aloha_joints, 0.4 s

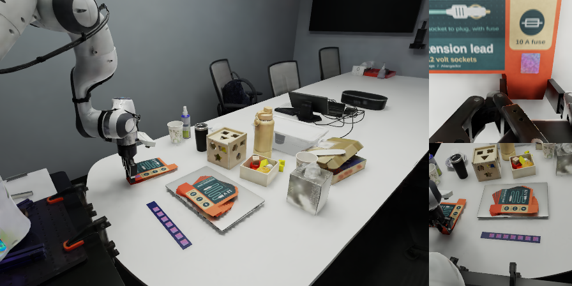R joints 21 48 7 -124 -20 166 -130, 417 270 28, -7 -1 -100, -9 -100 1, 49. Camera 123 -661 629, 57 69 -44, 77 -64 -2
[0.365, 0.836, 0.126, -2.158, -0.345, 2.901, -2.275, 0.55]

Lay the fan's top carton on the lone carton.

[0.373, 0.871, 0.119, -2.119, -0.369, 2.907, -2.279, 0.44]
